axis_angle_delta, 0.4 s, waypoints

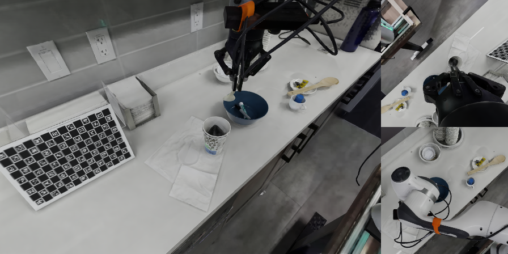R 510 250 278, -15 13 -98, 65 76 0, 10. Camera 268 600 567, 52 -42 -74, -63 -78 0

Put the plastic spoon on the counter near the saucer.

position: 4.2 -14.7 -5.8; rotation: -0.61 -0.52 -0.60 24.3; gripper: 0.0
